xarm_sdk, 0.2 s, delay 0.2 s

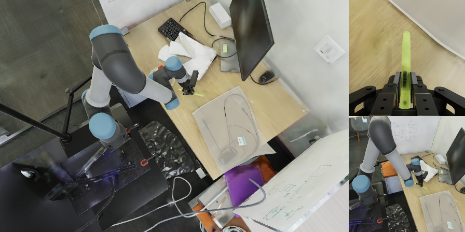R 525 -56 79, 24 -34 -91, -80 -60 2, 11. Camera 104 -432 1309, 19 24 -95, 79 -61 0
arm.set_servo_cartesian([524.8, -55.6, 78.7, 179.0, -24.4, -52.7])
arm.set_gripper_position(106)

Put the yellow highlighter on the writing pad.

arm.set_servo_cartesian([492.6, -89.4, 122.0, 177.2, -24.2, -75.8])
arm.set_gripper_position(1)
